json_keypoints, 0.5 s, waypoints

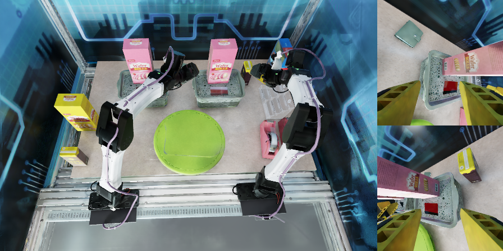R 472 -330 204, 64 49 -58, 0 -77 -64, 60. L 494 -31 200, 64 -49 -59, 1 -77 64, 61. Camera -173 33 931, 48 -5 -87, -7 -100 2
{"right": {"points": [394.4, -389.4, 274.6, 471.7, -299.6, 230.3, 471.8, -361.0, 178.7]}, "left": {"points": [416.7, 27.1, 271.4, 494.3, -62.4, 226.5, 493.2, 0.0, 174.2]}}

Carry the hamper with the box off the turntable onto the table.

{"right": {"points": [395.8, -390.6, 271.8, 472.8, -300.2, 227.6, 472.5, -362.4, 175.0]}, "left": {"points": [416.4, 26.6, 271.6, 493.9, -63.0, 226.7, 493.1, -0.5, 174.5]}}
